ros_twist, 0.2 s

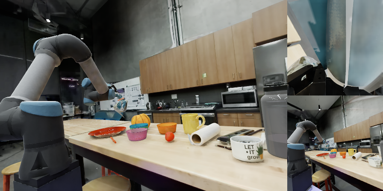R 735 257 288, 93 -17 -31, 17 -56 81, 22. Camera -289 -547 207, 88 47 3, 47 -88 -11

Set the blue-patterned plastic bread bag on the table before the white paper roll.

twist: {linear: {x: 0.000, y: -0.003, z: -0.002}, angular: {x: 0.00, y: 0.00, z: 0.00}}
gripper: {position: 0.022}
